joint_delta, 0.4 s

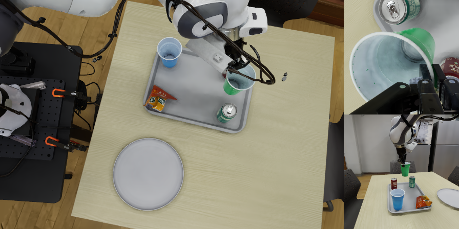R joints 24 39 -10 -85 -15 133 -23, 744 158 241, 24 -23 -94, -69 64 -33, 8. Camera 575 -156 985, -1 20 -98, 100 7 1

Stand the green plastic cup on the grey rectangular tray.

R454625532570504578408501
